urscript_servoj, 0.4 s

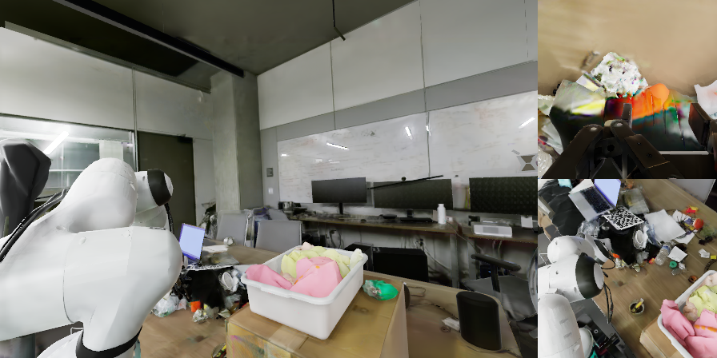R joints 62 58 -15 -91 -33 164 78, 503 555 101, 45 6 -89, -16 99 -1, 54. Camera -89 -382 616, 81 58 1, 58 -81 -6
servoj([1.0781, 1.0136, -0.2583, -1.5800, -0.5743, 2.8679, 1.3555])
rq_move(98)

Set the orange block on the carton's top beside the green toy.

servoj([1.1245, 1.1340, -0.2967, -1.4458, -0.5655, 2.8416, 1.4371])
rq_move(99)
